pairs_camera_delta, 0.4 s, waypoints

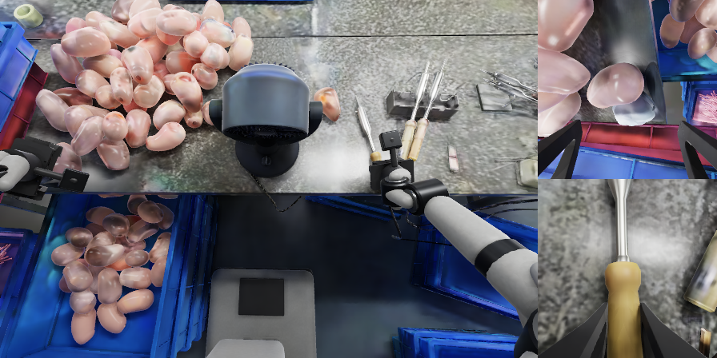R 311 -37 724, 7 -31 95, 98 -17 -12, 25. L -505 -19 594, -29 5 96, -28 95 -14, 75. Camera 705, -2 -33 -94

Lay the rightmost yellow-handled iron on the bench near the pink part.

R: position x=-1 y=+0 z=+2 rotation rx=-0.4 ry=-0.1 rz=-0.1 grip=+17 | L: position x=+0 y=+0 z=+0 grip=+1
